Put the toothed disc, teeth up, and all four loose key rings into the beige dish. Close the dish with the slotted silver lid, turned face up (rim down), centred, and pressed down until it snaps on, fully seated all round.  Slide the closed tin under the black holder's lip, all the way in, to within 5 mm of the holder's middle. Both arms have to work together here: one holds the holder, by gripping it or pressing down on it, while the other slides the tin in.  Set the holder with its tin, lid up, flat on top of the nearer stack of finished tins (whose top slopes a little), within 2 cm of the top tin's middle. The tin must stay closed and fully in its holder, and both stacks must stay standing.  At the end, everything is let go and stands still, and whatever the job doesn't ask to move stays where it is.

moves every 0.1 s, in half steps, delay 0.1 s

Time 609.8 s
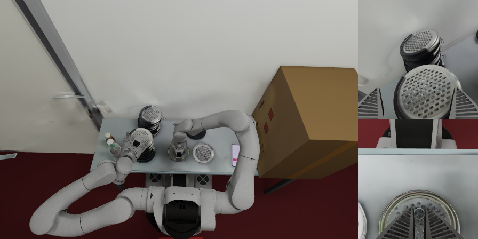C558 R507820374502600499400502502017e579688359 L447770387506562578586536465119e378709269

R504502501
R504502501
R504500501
hold
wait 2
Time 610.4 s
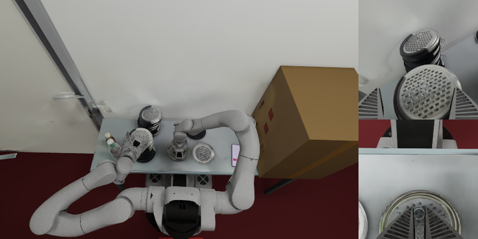C558 R507820374502600499400502502017e579688359 L447770387506562578586536465119e378709269

R501500501499500499515
R500498500499500499515
R500500500500500500510
hold
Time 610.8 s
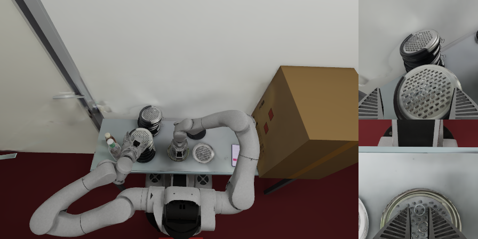C558 R508820375502600499400502502030e579688359 L447770387506562578586536465119e378709269

hold
hold
hold
R507496507e507500498
R532490522e527496492
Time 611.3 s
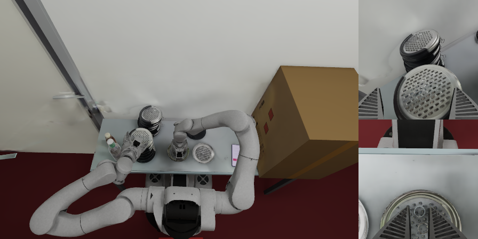C558 R508820374502600499400502502031e580688358 L447770387506562578586536465119e378709269

R568484539504500498500e553492482
R601476554507502498500e578490469
R629470553504502498500e599490456
R650470545504502498500e610496442
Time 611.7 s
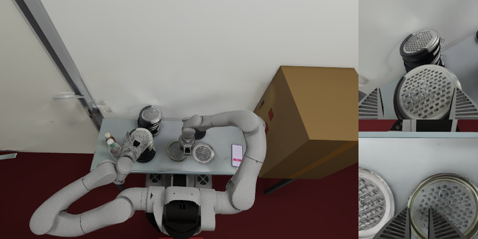C558 R523817383503600502400503502031e591688354 L447770387506562578586536465119e378709269

R664472531504504498500e617504426
R666480505e616514415
R661488484e609526405
R648498463496502502500e598538400
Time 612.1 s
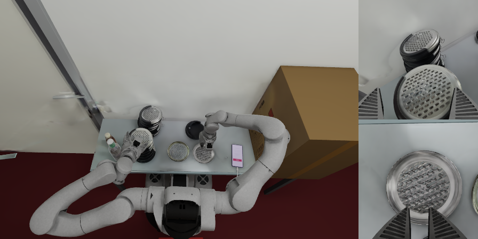C558 R556814387505600504400505504031e612689340 L447770387506562578586536465119e378709269

R624508447e581548403
R604518439494498503500e567552403
R575520438495498506500e550552415
R555522442496498504500e536548427
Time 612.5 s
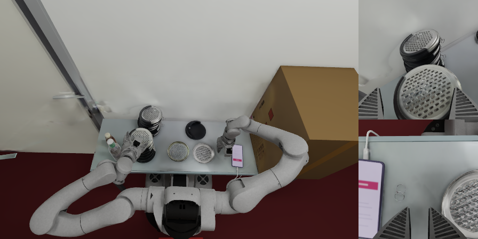C558 R581817377504600500400504503031e628698321 L447770387506562578586536465119e378709269

R534518455499498504500e522540444
R516510474e512526467
R505502491e505510489
hold
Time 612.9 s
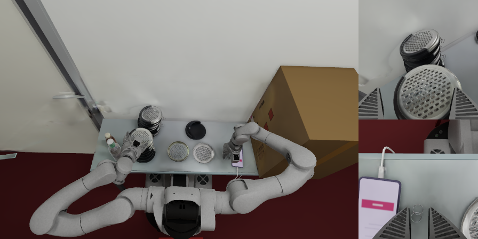C558 R587820369502600499400502502031e633704311 L447770387506562578586536465119e378709269

hold
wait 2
R500504497497498500493
R500506500497498500493
R500506500
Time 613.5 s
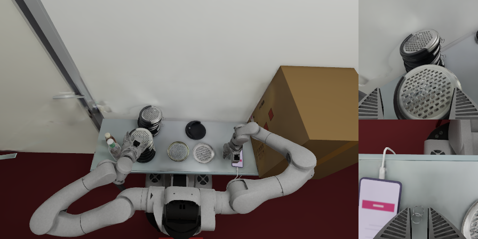C558 R587821369502600498400502502026e633704311 L447770387506562578586536465119e378709269

R500506500
R501506501
R500506503
R500506503
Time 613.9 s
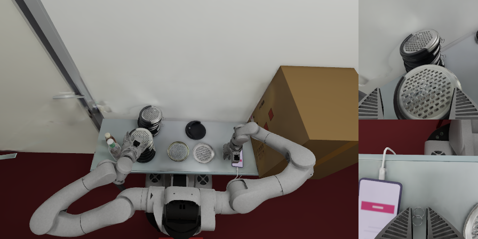C558 R588822368502600498400502501024e632704312 L447770387506562578586536465119e378709269

R500506503
R499504504
R499502504
R500504506
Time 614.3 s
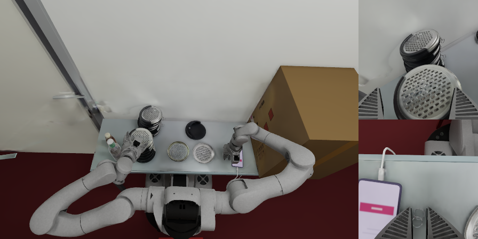C558 R588823368502600498400502501024e632705312 L447770387506562578586536465119e378709269

R500504506
R499506504
R499504504
R499504504
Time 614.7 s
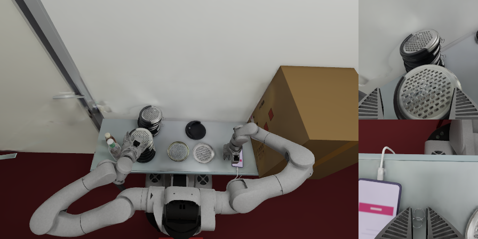C558 R588824368502600498400502501024e632705313 L447770387506562578586536465119e378709269

R499504504
R500502503e501508496
R500500503e503508494
hold
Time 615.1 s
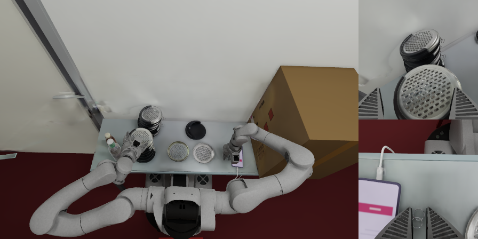C558 R587824369502600498400502501023e632706313 L447770387506562578586536465119e378709269

hold
R501500501501500499491
R501500501501500499491
R500500503500502500495
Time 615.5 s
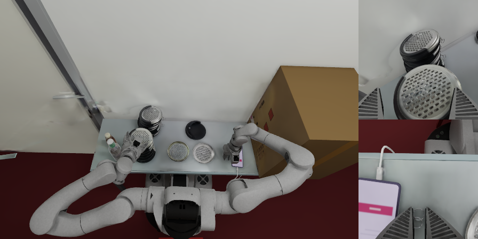C558 R588824369502600498400502501018e632706312 L447770387506562578586536465119e378709269

hold
hold
hold
R500488503
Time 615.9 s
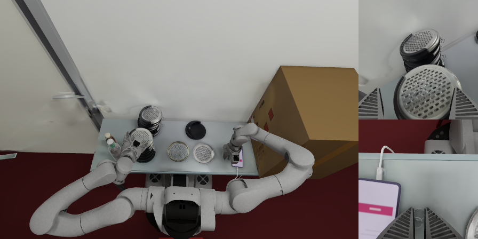C558 R588824369502600498400502501017e632706312 L447770387506562578586536465119e378709269

R500476503
R501474501
R500484500
R499494499
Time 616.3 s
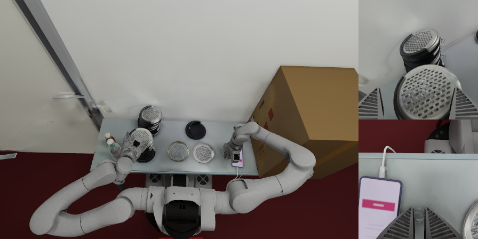C558 R588821369502600498400502502017e632705312 L447770387506562578586536465119e378709269

hold
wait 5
R497498503e499498501
R488492516501500499500e495486517
R471484536503502497500e484470540
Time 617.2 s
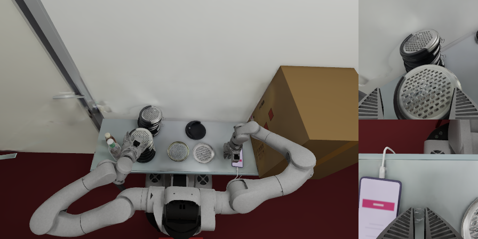C558 R587820370502600498400502502017e632704313 L447770387506562578586536465119e378709269

R452478554506502497500e472456562
R431478561506502497500e458450579
R404480564e442448594
R380488557503500497500e422452603
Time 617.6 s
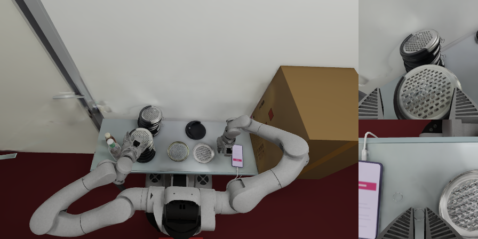C558 R575815380503600501400503504017e625696325 L447770387506562578586536465119e378709269

R361500542e407460605
R346512523e395472599
R339522502500496500500e389484591
R342528483e389494577
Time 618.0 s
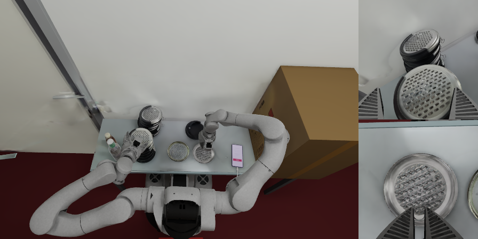C558 R546814387504600502400504504017e608689344 L447770387506562578586536465119e378709269

R355532467496496502500e393502564
R376532460496496502500e405508548
R406526463496496502500e427510533
R441516475e455508518
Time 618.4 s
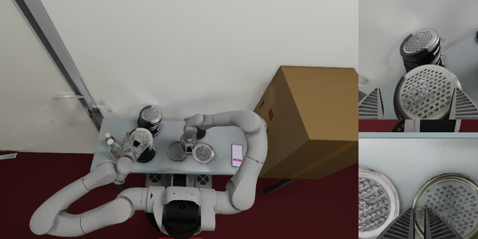C558 R520819380503600499400503502017e589688355 L447770387506562578586536465119e378709269

R473508491e482504508
R490502499
R493500502
R493500502
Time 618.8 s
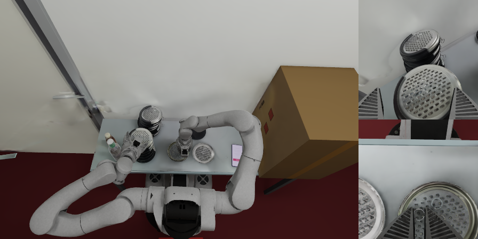C558 R515820378503600498400503501017e584689357 L447770387506562578586536465119e378709269

R493500502
R493500502
R494500500
hold
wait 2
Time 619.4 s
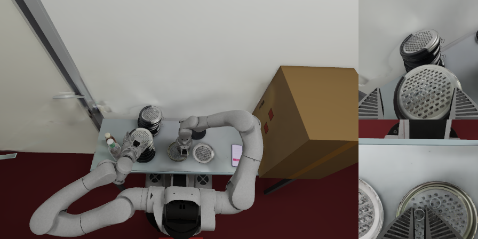C558 R515820378502600498400502501017e584689357 L447770387506562578586536465119e378709269

hold
R500500500500500500515
R500498500500500500515
R500498500500500500510
hold
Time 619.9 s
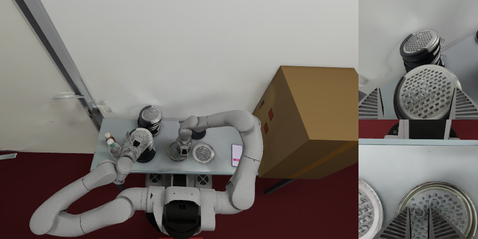C558 R515820378502600498400502501029e584689357 L447770387506562578586536465119e378709269

hold
hold
R509498505e507498498
R533490517e527498489
R567482533503500500500e555496477
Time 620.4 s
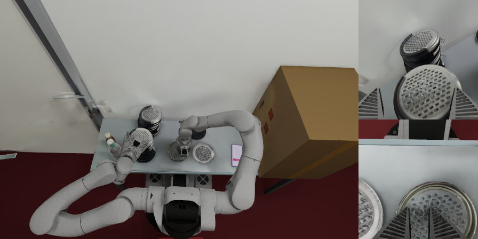C558 R515820378502600498400502501031e586689357 L447770387506562578586536465119e378709269

R600474545506502500500e578496464
R626470542e596498451
R647470531504502498500e606506435
R658474517e610516422
